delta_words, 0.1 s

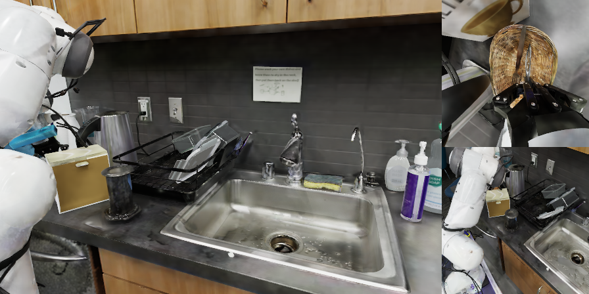R -600 375 980, 22 97 11, -93 25 -26, 9. Camera 422, -1 29 96, 100 2 0

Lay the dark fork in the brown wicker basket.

R up 1 near 1 tipaway 0 open 19
